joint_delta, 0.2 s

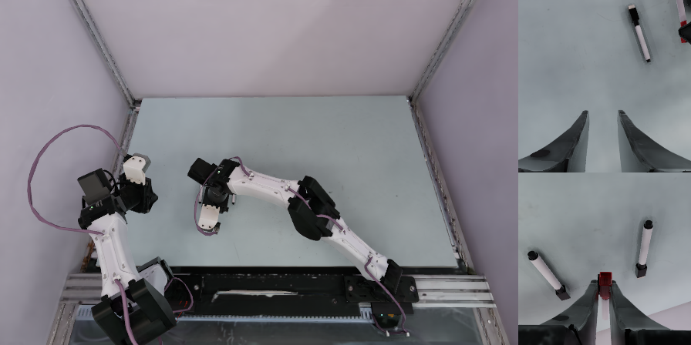R joints 62 146 128 -56 -2 -112, 297 185 51, 12 28 -95, 10 95 30, 12. L joints 31 53 40 -41 36 38, 233 353 166, 74 -25 -62, -32 -95 1, 25. Camera -178 5 974, 51 3 -86, 1 -100 -3

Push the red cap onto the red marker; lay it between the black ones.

R505532489501479468488 L498499500496501498501
